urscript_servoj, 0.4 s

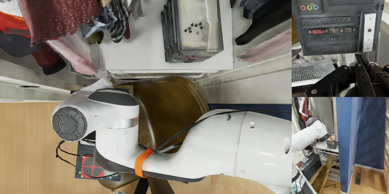R joints -15 68 63 -122 -100 125 95, 356 433 -27, 19 8 -98, -26 97 3, 5. Camera 372 317 731, 5 -7 -100, 37 -93 8
servoj([-0.2558, 1.1938, 1.0973, -2.1342, -1.7499, 2.1870, 1.6650])
rq_move(242)

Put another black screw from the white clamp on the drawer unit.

servoj([-0.5362, 0.9806, 1.2654, -2.3458, -1.6224, 2.1543, 1.5655])
rq_move(255)
